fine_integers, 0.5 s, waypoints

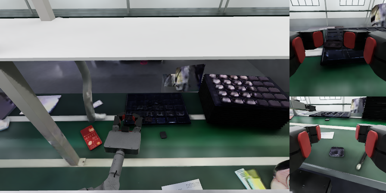R 230 -330 812, 94 25 -23, 25 -97 -1, 106. L 732 96 811, 97 -9 -20, -10 -99 -5, 18. Base. Camera 133 0 1529, 74 0 -68, 0 -100 -1
23020,-32990,81163,-23260,-2864,-18358,10600,73191,9650,81139,24090,-1711,19652,1818,0,0,0

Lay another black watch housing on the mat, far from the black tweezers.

23031,-33000,81179,-23245,-2839,-18372,10589,58123,1423,79636,21439,-5900,18591,902,-1,-2,4
